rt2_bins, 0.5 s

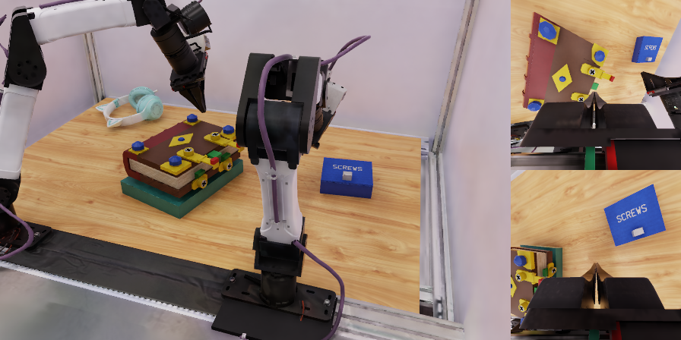R 336 -272 135, 69 5 -72, -20 -95 -25, 0. L 314 -35 220, 42 -24 -88, 11 -95 31, 0. Camera -556 -440 623, 81 26 -52, 30 -95 0

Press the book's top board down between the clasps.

0 120 149 134 127 110 193 255 128 122 92 125 183 167 255
